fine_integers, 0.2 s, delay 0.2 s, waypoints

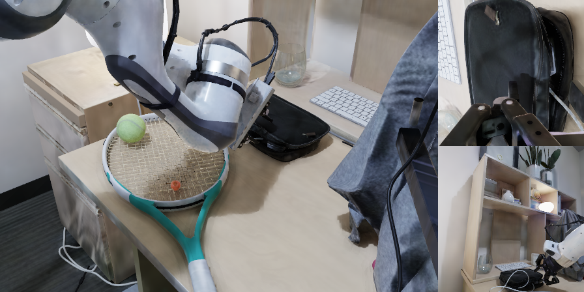R 828 -67 63, 69 -27 -67, -62 25 -74, 52. Camera 37 -460 604, 70 45 -55, 54 -84 0
82787,-6724,6252,-14151,20787,-9173,5224

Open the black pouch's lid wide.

83848,-7127,5236,-14232,20787,-9224,5219
